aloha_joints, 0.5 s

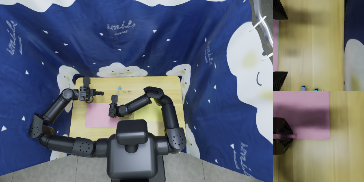R joints -76 -2 108 -108 -161 -27 -77, 242 125 16, 1 0 -100, -7 -100 0, 9. L joints -83 78 -84 -113 147 54 64, 409 300 122, 21 -1 -98, -7 -100 0, 108. Camera 58 -39 1273, 29 0 -96, -6 -100 -1
[-1.451, 1.364, -1.465, -1.974, 2.564, 0.934, 1.120, 1.00, -1.335, -0.036, 1.878, -1.881, -2.802, -0.474, -1.337, 0.08]

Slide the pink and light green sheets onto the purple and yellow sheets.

[-1.451, 1.364, -1.465, -1.974, 2.564, 0.934, 1.120, 1.00, -1.370, -0.048, 1.834, -1.934, -2.826, -0.494, -1.386, 0.00]
